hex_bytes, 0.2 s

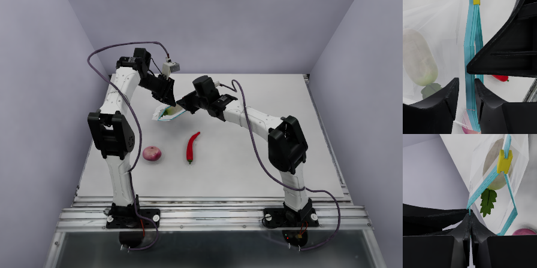R -91 676 556, -55 55 63, 34 83 -43, 1. L -122 674 551, 70 70 15, 55 -39 -73, 22. Camera 856, 0 86 50, 100 0 0

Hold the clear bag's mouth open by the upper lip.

7FD7FE7FC8098007FEFFF7FD804802801805805D02
